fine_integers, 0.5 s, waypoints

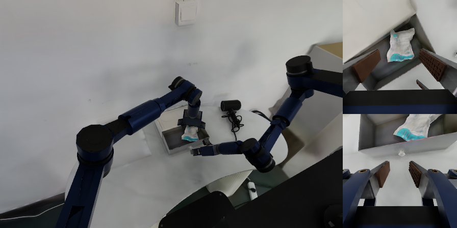R 364 -60 61, 56 19 -81, -5 -96 -26, 40. L 477 -88 104, 26 -19 -95, -57 -82 0, 74. Camera 18 237 799, 62 -29 -73, -42 -91 0
36354,-6037,6144,-27723,1786,-8323,4003,47711,-8806,10363,28644,-9004,4741,7438

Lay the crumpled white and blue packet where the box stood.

36359,-6041,6144,-27724,1782,-8324,4160,50820,-11029,2676,28677,-8468,5286,7490
